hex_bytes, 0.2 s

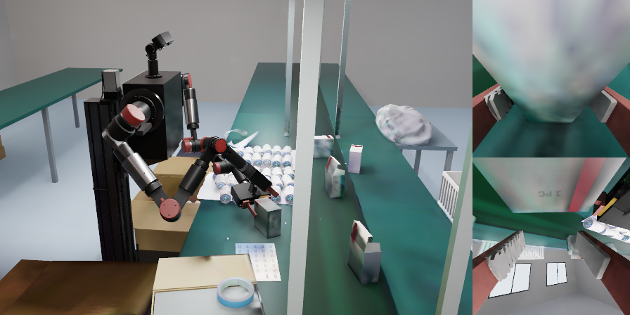R 130 703 1562, 64 71 29, -41 0 91, 59. L 103 811 1591, 39 35 -85, -91 0 -42, 63. Camera 871, 0 34 94, 100 0 0

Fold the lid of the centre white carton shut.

80080080080080080029B800800800800800800035
